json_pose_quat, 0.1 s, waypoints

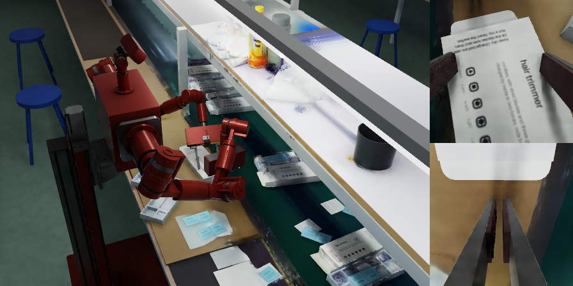R 343 -82 28, -1 1 -100, 100 10 0, 5. L 327 47 50, -12 -64 -76, -98 18 0, 80. Camera -258 -1452 1267, 31 76 -56, 93 -38 0
{"right": {"position": [0.343, -0.082, 0.028], "rotation": [0.007, -0.671, -0.741, -0.004], "gripper": 0.005}, "left": {"position": [0.327, 0.047, 0.050], "rotation": [0.265, 0.600, -0.721, 0.221], "gripper": 0.080}}

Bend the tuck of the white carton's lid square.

{"right": {"position": [0.339, -0.073, 0.021], "rotation": [-0.012, -0.670, -0.742, 0.013], "gripper": 0.004}, "left": {"position": [0.326, 0.047, 0.051], "rotation": [0.258, 0.603, -0.722, 0.221], "gripper": 0.079}}
